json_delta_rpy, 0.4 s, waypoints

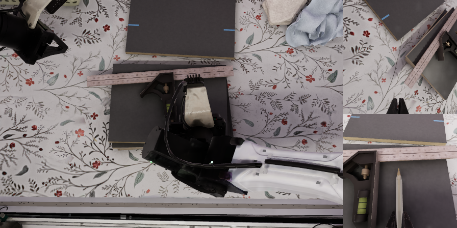R 247 -31 61, 72 7 -69, 7 -100 -2, 7. L 358 223 130, 13 -56 -82, -67 -66 34, 0. Camera -7 -1 875, 30 1 -95, 1 -100 -1

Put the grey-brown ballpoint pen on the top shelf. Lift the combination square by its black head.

{"right": {"position": {"x": 4.0, "y": -2.5, "z": -7.0}, "rotation": {"roll": -1.1, "pitch": -1.2, "yaw": -0.5}, "grip": 0.00}, "left": {"position": {"x": 2.9, "y": -4.0, "z": -2.4}, "rotation": {"roll": -3.3, "pitch": 1.4, "yaw": -2.5}}}
